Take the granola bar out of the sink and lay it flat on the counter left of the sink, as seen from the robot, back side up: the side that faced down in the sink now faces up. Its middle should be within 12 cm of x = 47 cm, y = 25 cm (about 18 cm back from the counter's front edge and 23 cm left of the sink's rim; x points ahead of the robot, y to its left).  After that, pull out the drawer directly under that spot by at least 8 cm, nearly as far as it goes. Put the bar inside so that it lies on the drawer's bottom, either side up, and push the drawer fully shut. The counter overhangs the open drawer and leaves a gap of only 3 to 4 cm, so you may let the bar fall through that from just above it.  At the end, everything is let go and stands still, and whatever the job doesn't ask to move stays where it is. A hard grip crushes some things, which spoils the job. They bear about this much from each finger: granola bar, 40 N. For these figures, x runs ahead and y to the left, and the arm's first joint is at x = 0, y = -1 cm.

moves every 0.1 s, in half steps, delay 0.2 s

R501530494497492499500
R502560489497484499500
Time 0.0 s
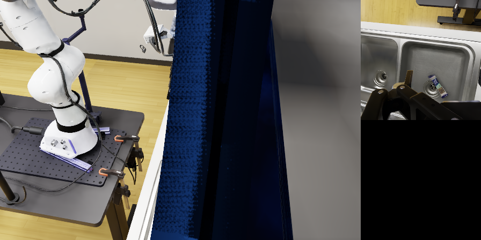C542 R491648437475593475504527596088e393575483

R501586484494476499500
R497568485496480501500
R495572482494478502500
R498572480493476500500
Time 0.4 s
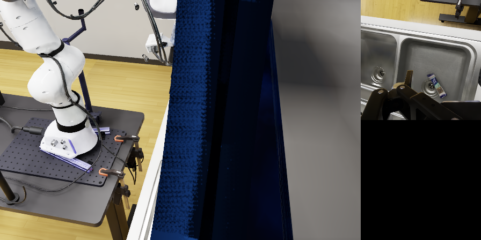C542 R492658436477593472497528596088e393575483

R500584476492472498500
R499564481494478499500
R498570480496476501500
R501572480496474498500
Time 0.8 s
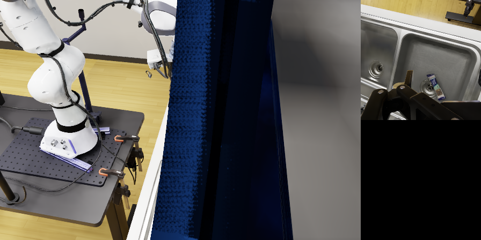C542 R492669434480592468488530594088e393575483

R503584476496472498500
R499564481496478498500
R504568481497478499500
R510572479498478497500
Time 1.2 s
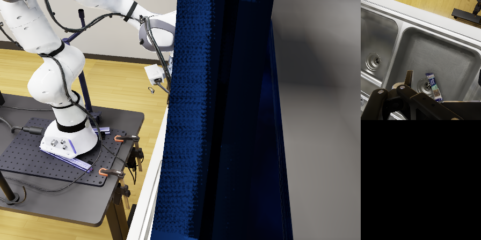C542 R492680432484592464478532592088e395575482

R513582474499476496500
R509564477501480497500
R510568476502482496500
R516572474504480495500
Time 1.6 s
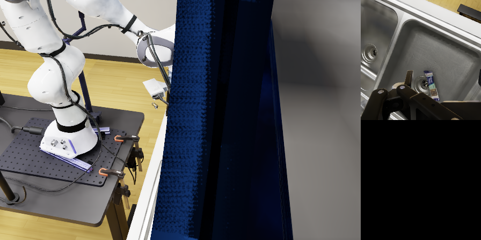C542 R494691430489592463470533590088e398575481

R521582471503478493500
R515564475502484496500
R519568475504484495495
R528570474507484493495
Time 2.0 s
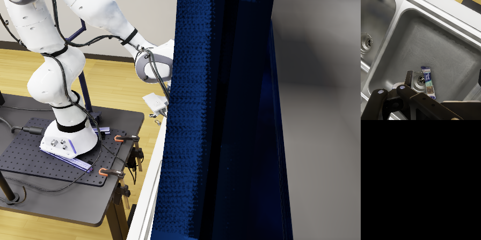C542 R496702428494593464464532588088e404575478

R533580470510482490500
R523564474508486494500
R527568472510486493500
R536570471510486490500
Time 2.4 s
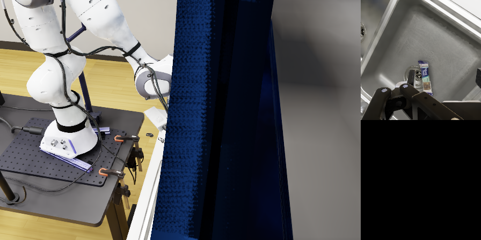C542 R499712426500595468460529587082e413577474

R546576468514484488500
R537558469510488493500
R543564468512490492494
R552568469515490490494
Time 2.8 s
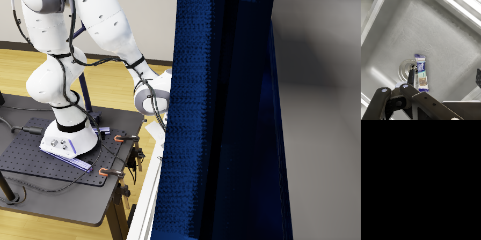C542 R503722424507596474456526586082e422580470

R558576468518488488500
R547560473513490491500
R550566470515490490500
R557570473515490487500
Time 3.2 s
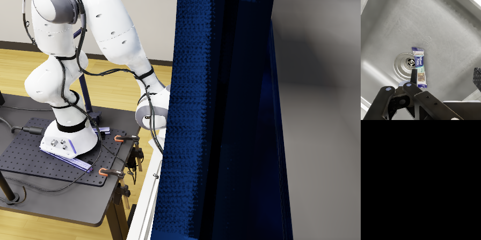C542 R508731421512598482453521586076e430585464

R563576471519490485500
R551562475514492488500
R551566472515492487494
R557570473517490486494
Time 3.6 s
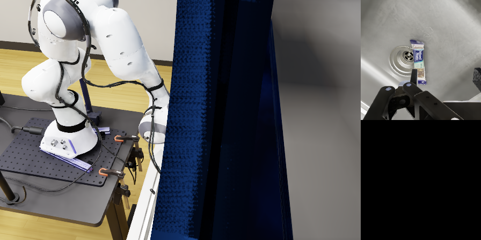C542 R513741419517598491451517586076e437591454

R564578473520488484500
R555562474517492486500
R557568473517492486500
R561572472519492485500
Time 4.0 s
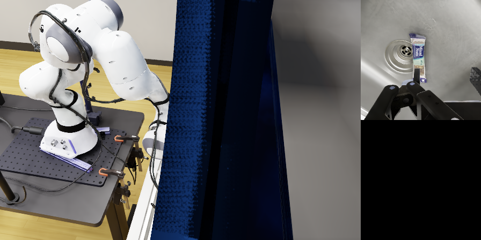C542 R519750417522597500448512585070e439600441

R565574475520490484500
R557562478517492486500
R550558478515494487494
R544550479514494488494
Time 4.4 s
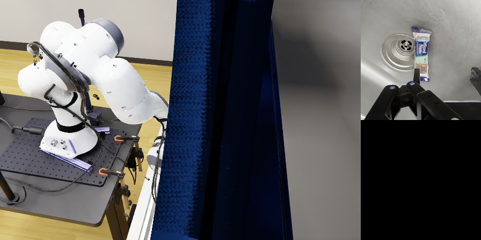C542 R525760414528596509446508584070e439611429

R540542484513492491495
R536536485512492492500
R531530486508494494500
R527524486507494495500
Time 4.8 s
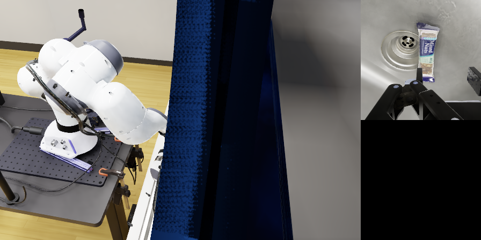C542 R529766413532593515445506583064e438621421

R522522490507494495500
R520518491507494495500
R518518490505494497500
R516518489505494497500
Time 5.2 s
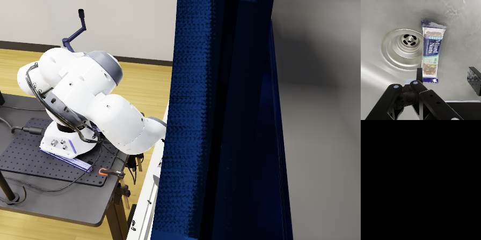C542 R532770412534592518444505583064e437627418

R512514489503494498500
R512508492503494498500
R507504493502494499500
R505500494
